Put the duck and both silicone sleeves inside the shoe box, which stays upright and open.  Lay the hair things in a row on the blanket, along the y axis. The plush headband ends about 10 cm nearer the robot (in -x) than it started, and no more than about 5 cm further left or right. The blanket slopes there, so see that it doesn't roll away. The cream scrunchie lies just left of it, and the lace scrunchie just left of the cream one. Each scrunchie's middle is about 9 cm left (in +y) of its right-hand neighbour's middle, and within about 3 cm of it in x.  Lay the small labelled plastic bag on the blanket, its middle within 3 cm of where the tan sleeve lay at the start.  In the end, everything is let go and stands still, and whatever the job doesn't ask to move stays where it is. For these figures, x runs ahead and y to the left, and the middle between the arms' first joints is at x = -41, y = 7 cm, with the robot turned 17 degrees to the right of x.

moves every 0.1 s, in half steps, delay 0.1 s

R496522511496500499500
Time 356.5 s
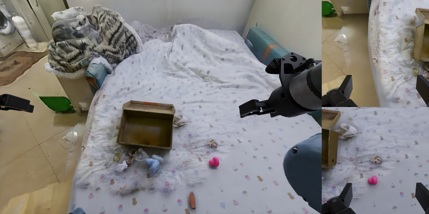C546 R574590330500590544600499502088 L396582330498587550600503499087

R484578535487498498500
R470662560473494497500
R463738565463492496500
R467784544455492498500
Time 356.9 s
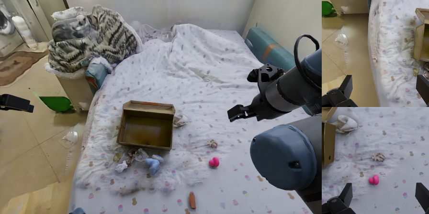C546 R570608337500594535600498504088 L396582330498587550600503499087

R477796508453494498500
R489776473455494500500
R498722454464496500500
R503642459476498500500
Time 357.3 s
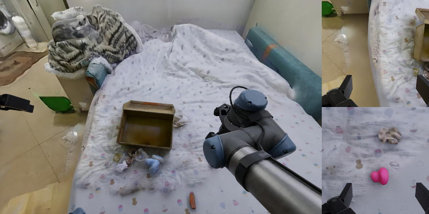C546 R567658338500600507600499509088 L396582330498587550600503499087

R502564477490500500500
R501516494
hold
hold
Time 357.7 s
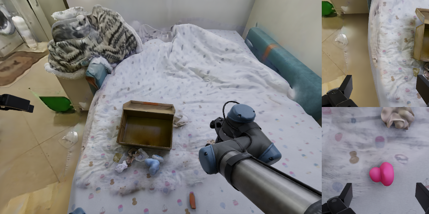C546 R567671334500600500600500509088 L396582330498587550600503499087

hold
R500510498500500500489
R500520498500500500489
R502530498500500500480
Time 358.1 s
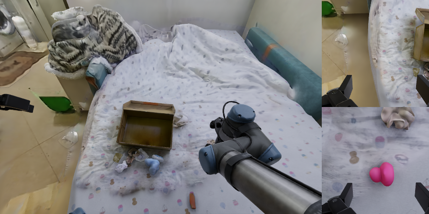C546 R567672334500600500600500509082 L396582330498587550600503499087

R502532498500500500490
R502532498498500500490
R502532498
R500532500
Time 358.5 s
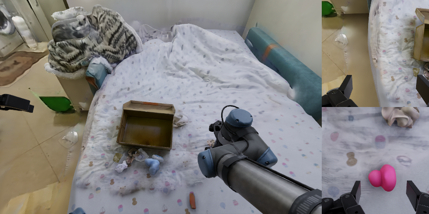C546 R567677334500600500600500509066 L396582330498587550600503499087

R500532498
R500520500
R500520498
R500520500
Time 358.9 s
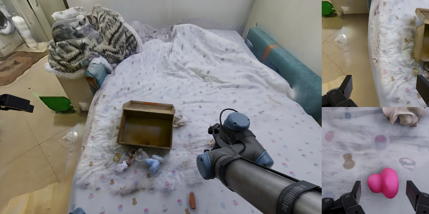C546 R567682334500600500600500509066 L396582330498587550600503499087

R500520500
R500514500
R500512498
R500512498
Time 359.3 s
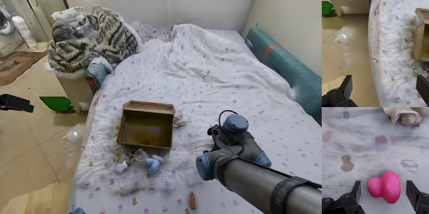C546 R567685334500600500600500509066 L396582330498587550600503499087

R500512500
R500508500500500500460
R500506500500500500460
R502502498500500500460
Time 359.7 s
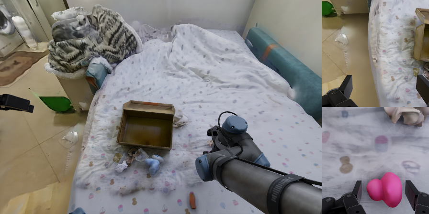C546 R567686334500600500600500509056 L396582330498587550600503499087

R500500500500500500460
R500500500500500500460
R500500500500500500460
R500500500500500500460
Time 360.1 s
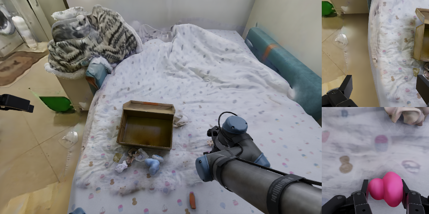C546 R567687334500600500600500509045 L396582330498587550600503499087

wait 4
R500494500
R500486500
R500476500
R500470502
R500466502
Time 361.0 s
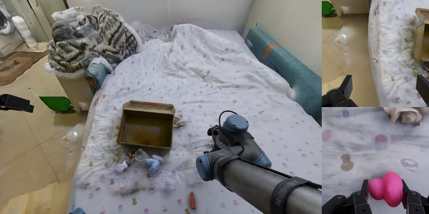C546 R567684333500600499600500509045 L396582330498587550600503499087

R500466502
R500478500
R500490500
hold
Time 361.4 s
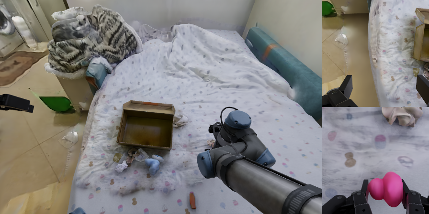C546 R567679334500600500600500509045 L396582330498587550600503499087

hold
R491496508502500498490
R466486528505502495490
R431470557511506492490
R390454578517508491490
R353442589521510492490
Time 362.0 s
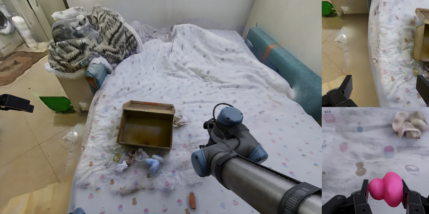C546 R560676340503600504600497507044 L396582330498587550600503499087

R318432587525512494490
R298424574528514499490
R286420554529514503490
R291422535528514507490
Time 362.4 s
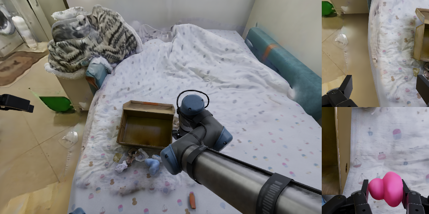C546 R527663354507598519600493498044 L396582330498587550600503499087

R310430515524512508490
R350444502517508507490
R404464496511504506490
R457484497505502503490
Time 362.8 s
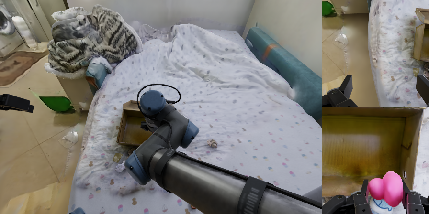C546 R496651357504594533600499491044 L396582330498587550600503499087

R490498500
hold
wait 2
R495520509
R489570532
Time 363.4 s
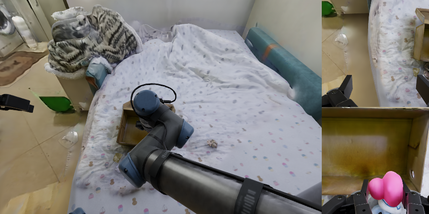C546 R492650357503594534600500490044 L396582330498587550600503499087

R490632557
R498676567
R510676557
R512630536
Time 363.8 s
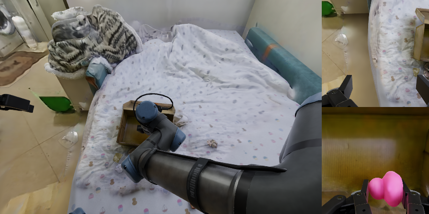C546 R491673367503594534600500490044 L396582330498587550600503499087

R511566514
R502518502
hold
hold
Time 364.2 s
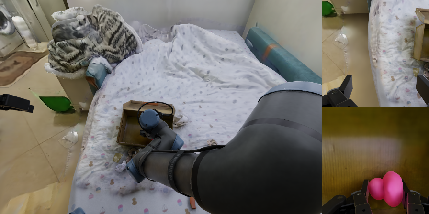C546 R492685370503594534600500490044 L396582330498587550600503499087

hold
R502500500500500500517
R500500500500500500517
R500500500500500500517
R500500500500500500511
